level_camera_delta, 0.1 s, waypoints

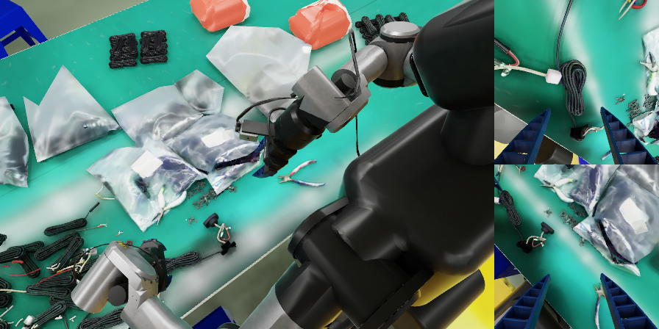R 30 730 426, -44 89 6, 12 -1 99, 68. L -215 886 202, 16 94 29, -27 -25 93, 67. Camera 963, 0 87 50, 100 0 0

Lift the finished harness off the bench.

R488496490501499500499 L500500500500500500501
